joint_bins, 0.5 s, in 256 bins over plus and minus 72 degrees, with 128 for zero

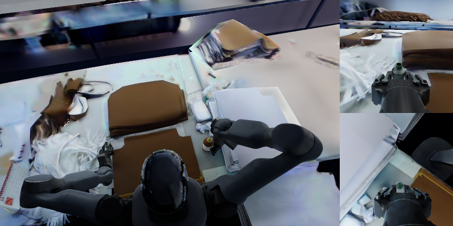R joints -79 -49 30 127 -69 46 9, 303 -297 163, 0 0 -100, -64 77 0, 21. L joints 152 17 -67 -113 -88 -33 -45, 499 390 42, 88 14 -46, 15 -99 -1, 37. Camera -139 -14 1284, 56 -4 -83, -10 -99 -3

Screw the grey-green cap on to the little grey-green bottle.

128 120 124 128 129 121 132 0 128 133 133 112 149 133 124 0
